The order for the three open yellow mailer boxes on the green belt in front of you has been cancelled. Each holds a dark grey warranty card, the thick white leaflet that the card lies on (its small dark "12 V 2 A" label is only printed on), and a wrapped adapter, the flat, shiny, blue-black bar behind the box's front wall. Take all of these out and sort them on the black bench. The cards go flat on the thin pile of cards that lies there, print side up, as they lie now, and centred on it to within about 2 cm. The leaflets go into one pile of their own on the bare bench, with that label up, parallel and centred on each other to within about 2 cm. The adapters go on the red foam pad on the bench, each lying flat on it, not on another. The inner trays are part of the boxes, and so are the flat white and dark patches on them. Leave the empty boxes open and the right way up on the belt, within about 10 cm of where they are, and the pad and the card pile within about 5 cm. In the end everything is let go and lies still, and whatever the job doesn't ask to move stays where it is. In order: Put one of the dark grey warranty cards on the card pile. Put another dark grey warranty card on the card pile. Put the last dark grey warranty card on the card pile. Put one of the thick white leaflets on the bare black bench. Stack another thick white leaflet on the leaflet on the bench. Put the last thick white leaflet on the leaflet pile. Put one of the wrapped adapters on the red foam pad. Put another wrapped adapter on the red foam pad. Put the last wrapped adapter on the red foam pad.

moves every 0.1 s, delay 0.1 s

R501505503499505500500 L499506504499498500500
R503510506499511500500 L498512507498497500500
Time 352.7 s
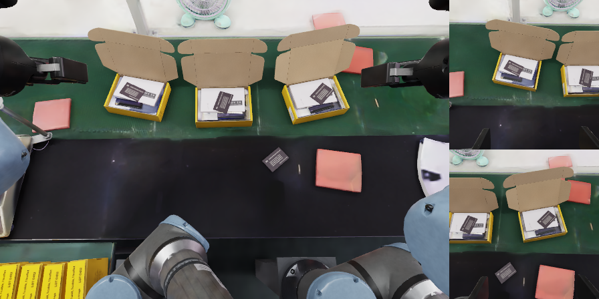C570 R571598320498588547600500505088 L431599321501588547600498502088

R507526516497527500500 L496529518496491500500
R510540524495541501500 L494545528494487500500
R514557534493559502500 L491564540492481499500
R516568541491572503500 L490578549490477499500
R518577546491581505500 L489588555489474498500
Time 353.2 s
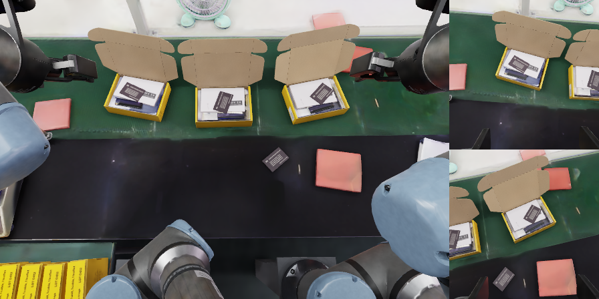C570 R573608327513591540594501466088 L429611328496591542599497515088

R519581548492586506500 L489594558488473498500
R519583550494588507500 L489597559488472497500
R520585550495590508500 L489598560488472496500
R520586551496591510500 L489599560488471496500
R519586551498591510500 L489599560488471495500
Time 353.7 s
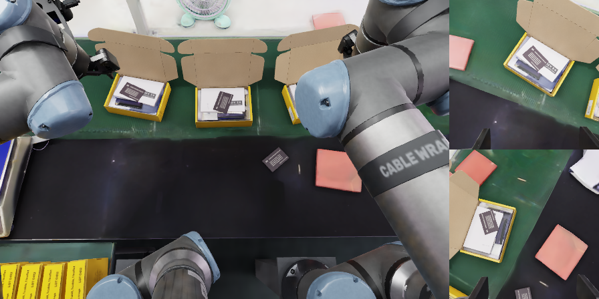C570 R578630340529595514540501408088 L425636344490595529592498540088

R519586552500591511500 L489598561488471494500
R518586552502591510500 L489598561489471494500
R518586553505591510500 L489599561489472493500
R518587553506591509500 L489599561490472492500
R518587554508591508500 L489599561490472491500
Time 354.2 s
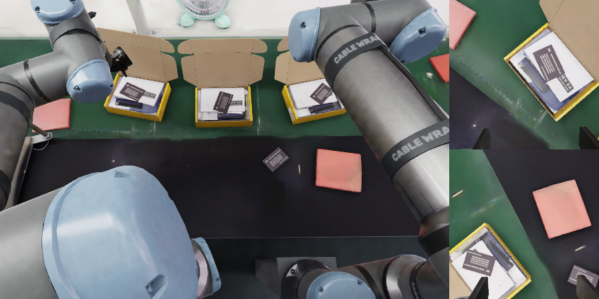C570 R583656356519598490448501414088 L421665362489598514575499566088

R518586554509590506500 L489599561491471491500
R519586555510590504500 L490592557492473491500
R519586555511590503500 L491585552493475492500
R519583553511588500500 L493567541495481493500
R518580552511585499500 L495551531496486495500
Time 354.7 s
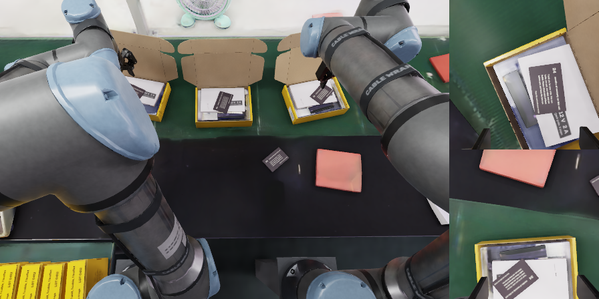C570 R588682372502600490400501492088 L418693380496600503554500584088

R516568544509572498500 L497533519498491496500
R513557536507560498500 L498520511499495498500
R509539525505541498500 L499511506499497499500
R506525516503527499500 L499506503
R504514509501515499500 L499503502
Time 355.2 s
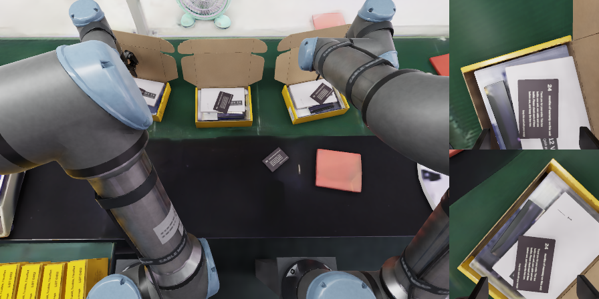C570 R592701384500600499420500559088 L417703385500600500545500589088

R503507505501508500500 L500502501
R502504503500504500500
R502502501
hold
hold
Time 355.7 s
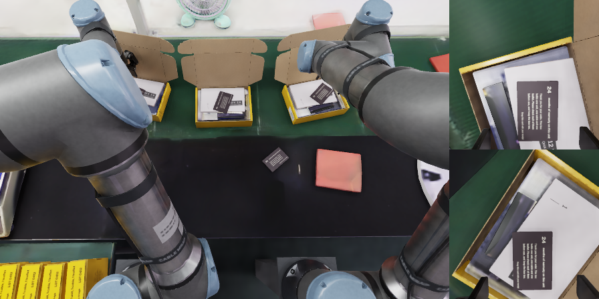C570 R593704386500600500426500567088 L417704386500600500545500589088

hold
hold
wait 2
R499504500500499500483 L500503501500500500479
R498507500500499500483 L500506502500500500479
R498517501500499500483 L500516504500500500479
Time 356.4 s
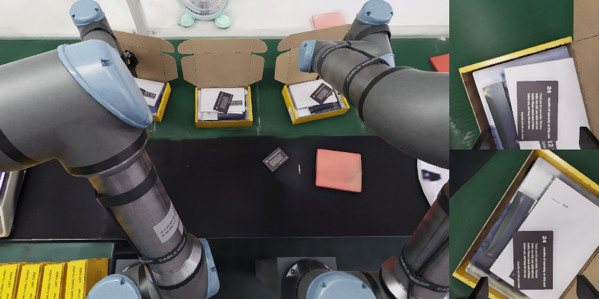C570 R593704386500600500426500567088 L417704386500600500545500589088

R497526501 L500525505
R497532501500500500494 L500529506500500500492
R496534501 L500532506
R497529500 L500526505
R497522500 L500520503
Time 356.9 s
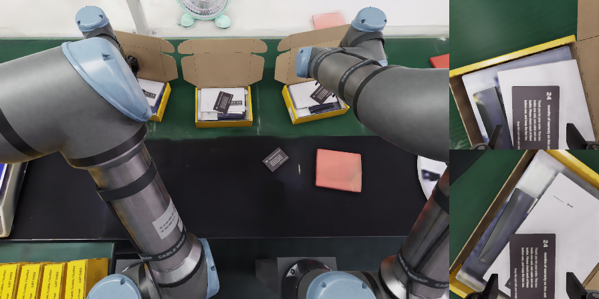C570 R593712387500600500426500567071 L417712387500600499545501589067

R498515499 L500512502
R498509499 L500507501
R498505499500500500465 L499504501501500500469
R498503499500500500465 L499502501501500500469
R499502500500500500465 L500502501500500500469
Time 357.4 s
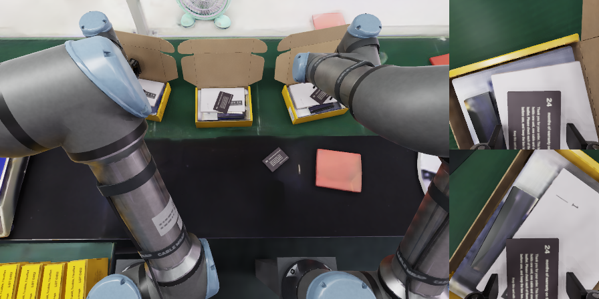C570 R592715387500600500426500567071 L417715388500600500545500589067

R499502500 L500502500
R499501500500500500476 L500501500500500500482
R499501500500500500484 L500501499500500500484
R500497499500500500484 L500497499500500500484
R500493499500500500484 L500493498500500500484
R501483494 L499483493
R502473489 L498474488
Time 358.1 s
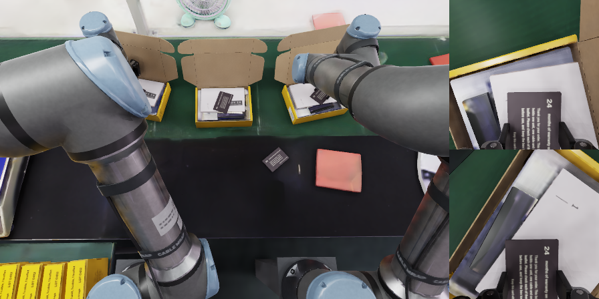C570 R592715386500600500426500567051 L417714388500600500545500589052

R504467485 L496468484
R505465481 L495466481
R505472483 L496472483
R505479486 L496479486
R504486491 L498486491
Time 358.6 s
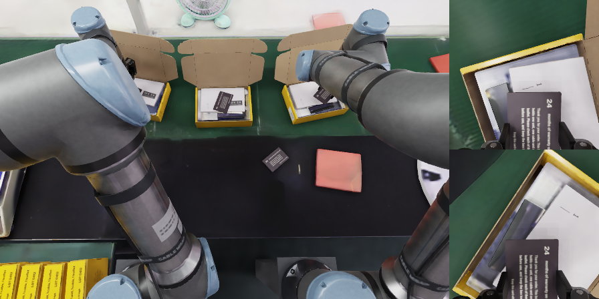C570 R593707382500600500426500567051 L416707383500600500545500589052

R503491495 L498491495
R502494497 L499494497
R502496499 L499496499
R501497499 L500497499
R501498500 L500497500
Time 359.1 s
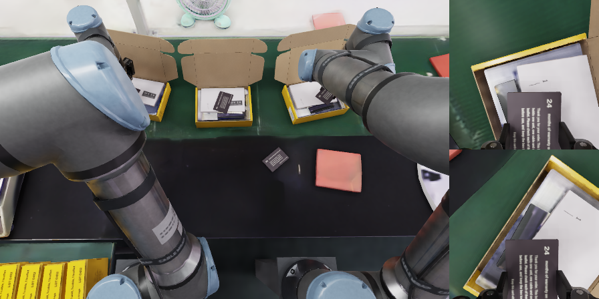C570 R593705380500600500426500567051 L416705382500600500545500589052

L500498500
hold
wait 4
R495502495
R491503490
R477505474500502500490
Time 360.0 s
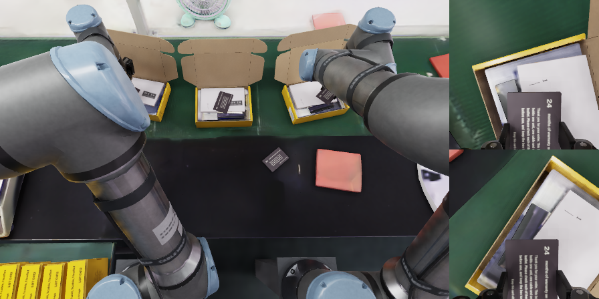C570 R593705380500600500426500567051 L416704382500600500545500589052

R465506460
R450508443500504500490
R440510430500505500490
R433513421500505500490
R429515416500506500490
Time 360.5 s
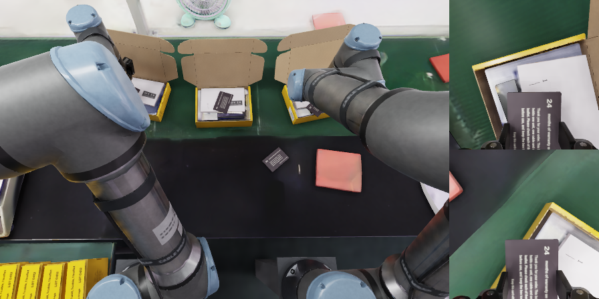C570 R582707367500600500428500569051 L416704382500600500545500589052

R428517414500506500490
R427519413500506500490
R431523416500505500490
R434527419500505500490
R445531432500504500490
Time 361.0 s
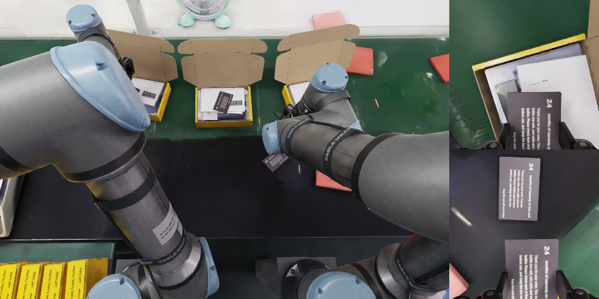C570 R561712342500600500432500573051 L416704382500600500545500589052

R456535445500503500490
R471532462 L506500497500498500490
R482530476 L513500494500496500490
R491522486500501500519 L532502486500492500490
R495515492500501500519 L549502478500488500490
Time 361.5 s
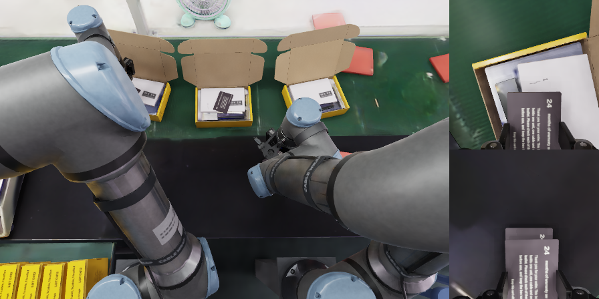C570 R548721327500600500434500575051 L417704381500600500544500590052

R498509496500500500519 L569503470500483500490
R499505497500500500519 L585504463500479500490
R500498499500500500514 L595504458500476500490
R501492500 L601505455500474500490
R510483509501495499500 L604505453500473500490
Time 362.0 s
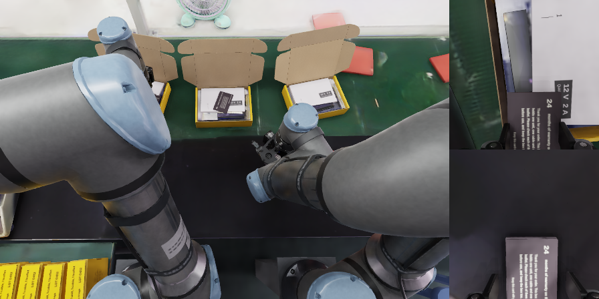C570 R548724326500600500435499576070 L438706373500600500527500596052

R518474517502491499500 L605506453500473500490
R535469535505483499467 L606506452500473500490
R548467549507476499467 L606506452500473500490
R561467562509470500467 L606506452500473500490
R570469571510466500490 L606506452500473500490
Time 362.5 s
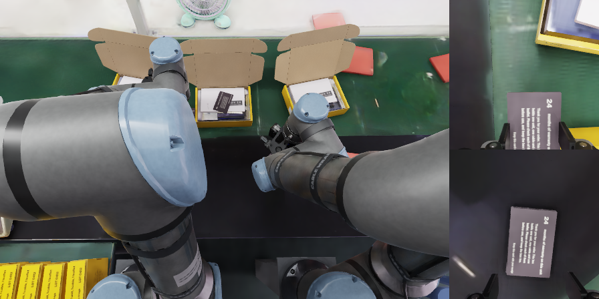C570 R554717333500600503426498567065 L469708359500600500498500600052

R576472576511463501478 L606506452500473500490
R579476579511462502492 L606507452501473500490
R581482580511460503500 L606508452501473500490
R582487581511460503500 L606510452501473500490
R583492581511459504500 L605512451500473500490
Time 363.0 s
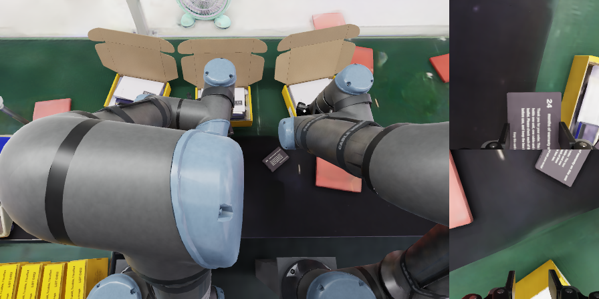C570 R576709356495599514406490534037 L502710346500600500470500595052

R584495581511459505500 L605513451500473500490
R582498580510460506500 L602514454500474500490
R580499578510460507500 L599516455500475500490
R569500567508466507500 L583522462500479500490
R559501556507471506500 L569527468500482500490
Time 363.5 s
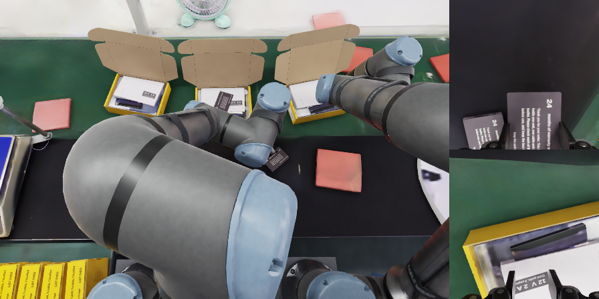C570 R599708381482597519402483491037 L533714332500600500445500584052

R542501539505480504500 L547528478500488500490
R528501525503487503500 L530528486500492500490
R516500514502492502500 L516521492500496500519
R509500507501496501500 L508515496500498500519
R505500503 L504508498500499500519
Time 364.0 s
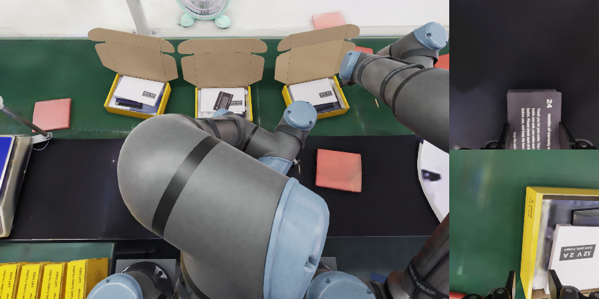C570 R611708392474595519407480470037 L547722326500600500435500576052

R502500501 L502504499500500500519
L501502499500500500513
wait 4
L499496501
L498492502
L490483511500497500500
L482475520500494500500
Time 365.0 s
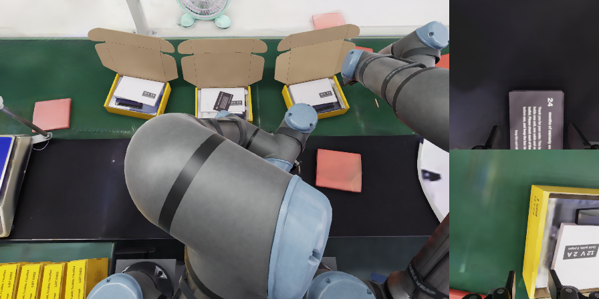C570 R612708393473594519407480468037 L547723326500600500435500576071

L467469538500489500500
L454466553500484500500
L443466566500480500500
L435467575500477500500
L429470580501476500500
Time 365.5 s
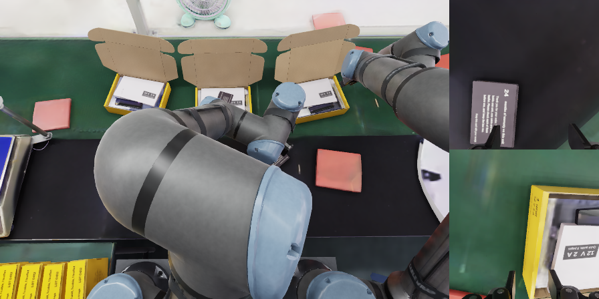C570 R612708393473594519407480469037 L537715337499600499426500567071

L426472583501475500500
L425474584501475500500
L424476585500475500500
L431480576500477500500
L438484567500480500500
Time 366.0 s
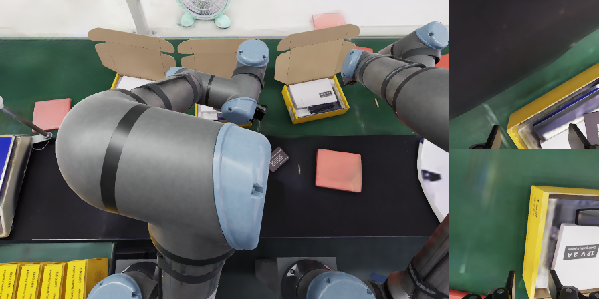C570 R612708393473594519407480469037 L516707362500600500411500546071

L454488549500485500500
L467492535500489500500
L480495521500493500500
L488497512500496500500
L494499506
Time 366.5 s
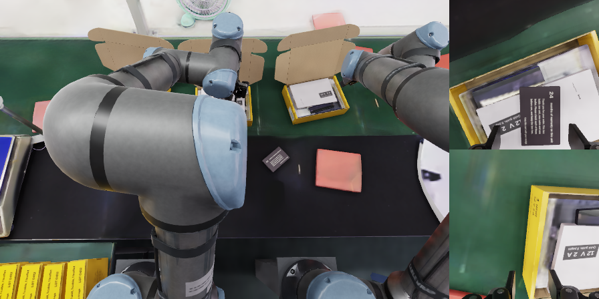C570 R612708393473594519407480469037 L503703376500600500405500532071

L497499503
L498500501
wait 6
L500503500
L500507500
L499517501
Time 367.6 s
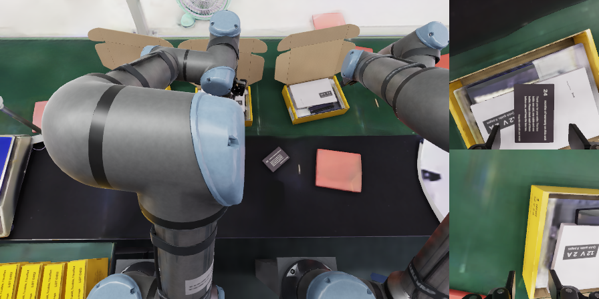C570 R612708393473594519407480469037 L501703377500600500405500531071

L498526502
L498531501
L498534501
L499528501
L499521500
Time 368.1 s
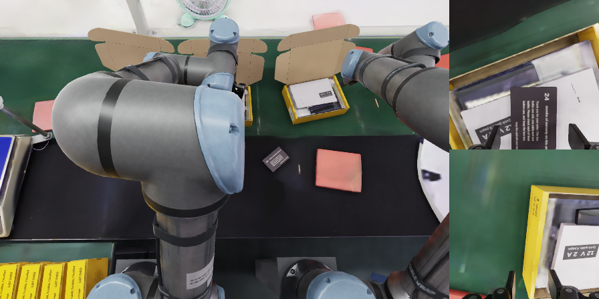C570 R612708393473594519407480469037 L501710377500600500405500531071

L499514500
L500508500
L500505500500500500465
L500503500500500500465
L500502500500500500465
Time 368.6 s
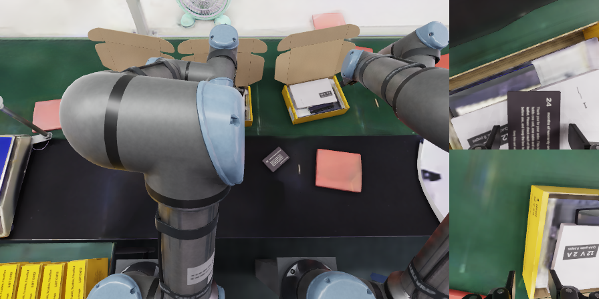C570 R612708393473594519407480469037 L501715378500600500405500531071

hold
L500500499500500500478
L499500499500500500484
L499497499500500500484
L499493499500500500484
L499483494
L500473489
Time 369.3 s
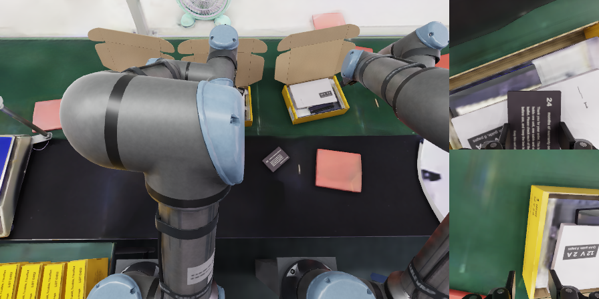C570 R612708393473594519407480469037 L501715378500600500405500531052

L500467484
L501465480
L501472482
L501479486
L501487491
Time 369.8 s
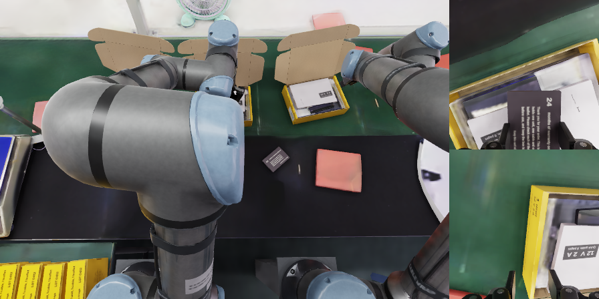C570 R612708393473594519407480469037 L501707373500600500405500531052

L501492494
L501495497
L501496498
L501497499
L501497500
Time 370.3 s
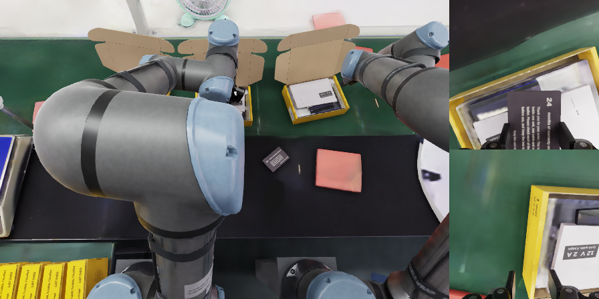C570 R612708393473594519407480469037 L501705371500600500405500531052

L501497500
L500498500
hold
hold
hold
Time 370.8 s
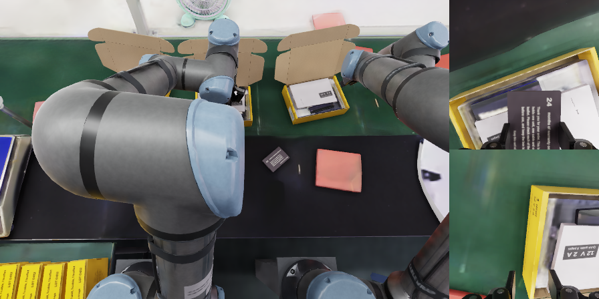C570 R612708393473594519407480469037 L501704371500600500405500531052

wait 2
L505502495500502500490
L510503490500504500490
L524506476500509500490
L538508463500513500490
L553512448500518500490
L565514436500522500490
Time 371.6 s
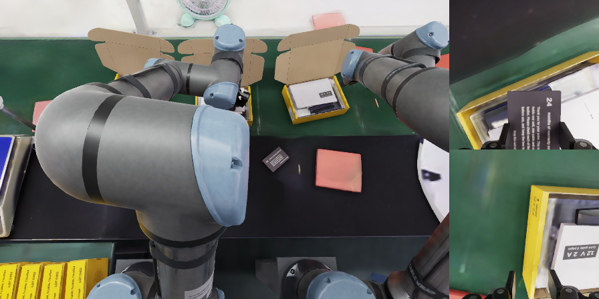C570 R612708393473594519407480469037 L507705365500600500408500538052

L572516428500524500490
L577518423500526500490
L578519421500527500490
L579520420500527500490
L572524427500525500490
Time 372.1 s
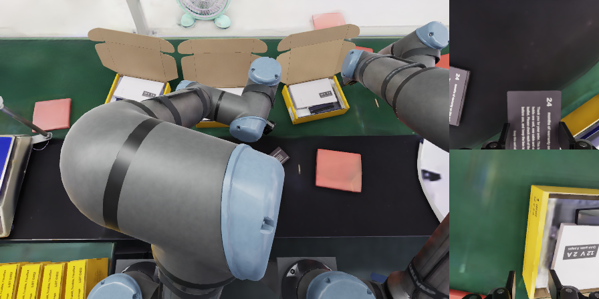C570 R612708393473594519407480469037 L527710346500600500419500559052

L565528433500522500490
L548532449499517500490
L535535463499512500490
L521530477500507500490
L512524486500504500490
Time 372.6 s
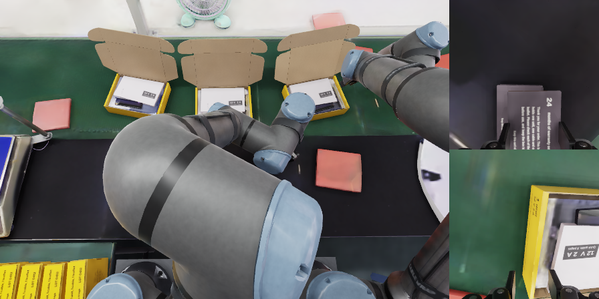C570 R612708393473594519407480469037 L546719327500600500434500575052

L506516492500502500519
L503510496500501500519
L501506498500500500519
L501504498500500500519
L500503499499500500513
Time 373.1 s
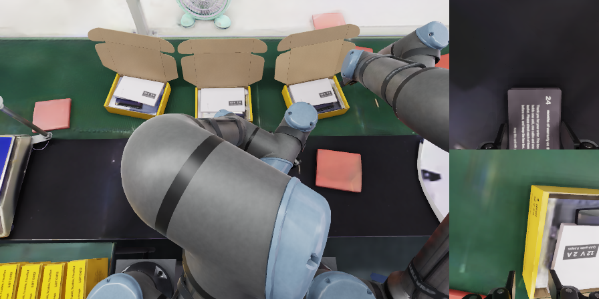C570 R612708393473594519407480469037 L547722326500600500435500576064

L500502499
L500502499
hold
hold
hold
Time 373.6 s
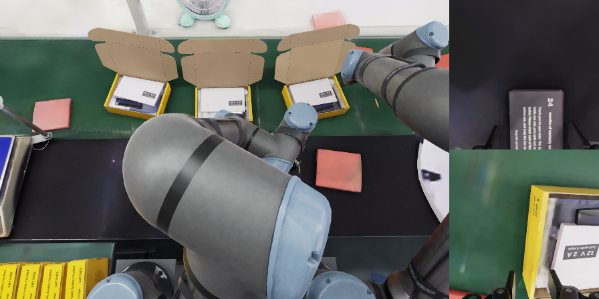C570 R612708393473594519407480469037 L548723325500600499435500576070

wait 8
L500495500
L500492500
L501485504501498499500
L502479508501496499500
L506475525501487496467
L510473542501479493467
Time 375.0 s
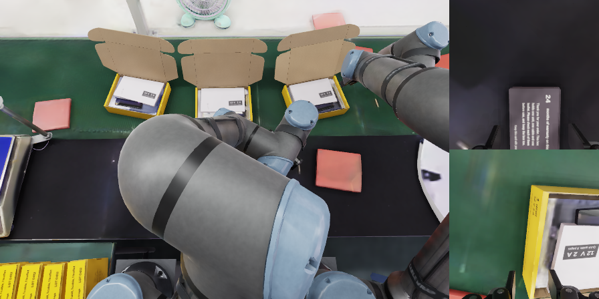C570 R612708393473594519407480469037 L548720326500600500434501575070

L515472564502467489467
L519471582504458486490
L521474596506451485480
L522477604508447484495
L523482606510447485500
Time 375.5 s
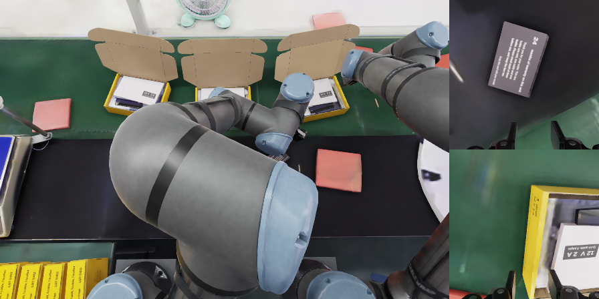C570 R612708393473594519407480469037 L552712346511599505413507548038

L522487606511447485500
L519492591510455488500
L516495577509462490500
L511498553507474494500
L507499534504483496500
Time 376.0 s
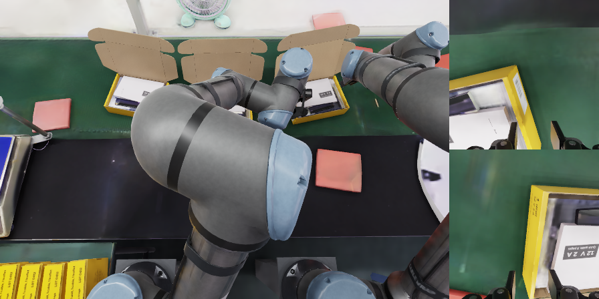C570 R612708393473594519407480469037 L559708377517595525402518498038

L503500519502491498500
L502501509501495499500
L501501504
L500501502
hold
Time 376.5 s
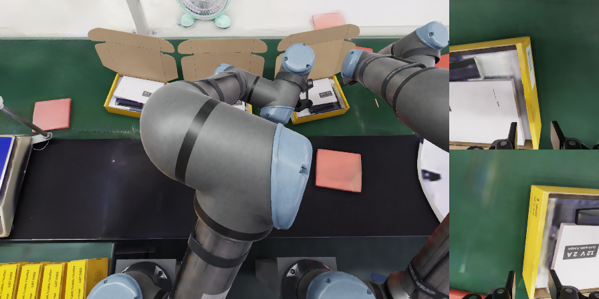C570 R612708393473594519407480469037 L559707381517595528402520491038

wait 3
R499502500 L500502499
R497504499 L499505499
R494510499 L498511499
R492516498 L498516499
R492521497 L497520499
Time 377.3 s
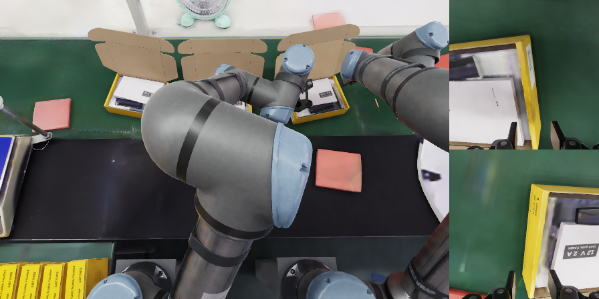C570 R612709393473594520407480468037 L559709382516595528402520490038

R493523497 L497522500
R495522498 L497520500
R496519498 L498518500
R497515499 L499513500
R497511499 L500510500
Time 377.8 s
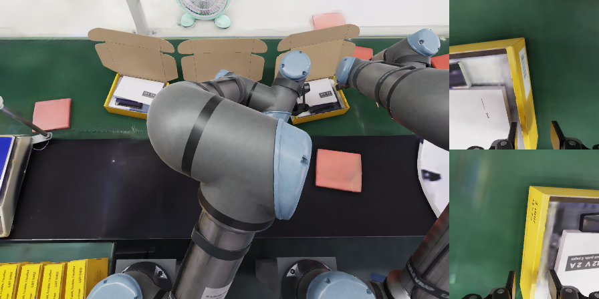C570 R610715393473594520407480468037 L559715382516595528402520490038

R496508498 L503506500
R494506498 L506504501
R493504497 L509502502
R492503497 L511501502
R493502497 L509500502
